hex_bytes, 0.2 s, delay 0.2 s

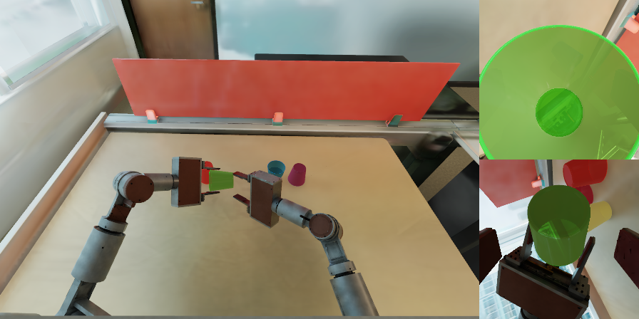R -5 618 457, -71 29 64, 0 91 -42, 79. L -85 640 496, 71 54 45, 1 -64 77, 75. Base. Camera 812, 0 73 68, 100 0 0

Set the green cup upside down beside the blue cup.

80080080080080080010C80080080080080080097E803882800
